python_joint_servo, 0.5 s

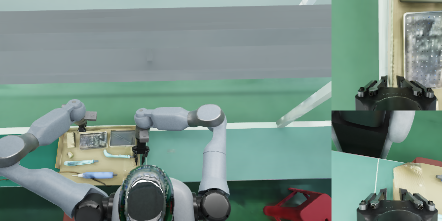R joints -157 -82 97 83 25 35 -66, 218 104 21, -65 14 -75, -5 97 23, 27. L joints 122 31 -61 -95 -20 28 56, 422 434 19, -2 18 -98, -100 -3 1, 20. Camera 19 -48 1285, 38 0 -92, -1 -100 -1
right.servo_j([-2.744, -1.439, 1.696, 1.452, 0.437, 0.612, -1.154])
right.gripper.move(0.027)
left.servo_j([2.130, 0.541, -1.071, -1.659, -0.352, 0.494, 0.971])
left.gripper.move(0.020)

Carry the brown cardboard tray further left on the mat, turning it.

right.servo_j([-2.731, -1.437, 1.700, 1.459, 0.454, 0.611, -1.167])
left.servo_j([2.106, 0.535, -1.070, -1.669, -0.345, 0.496, 0.985])
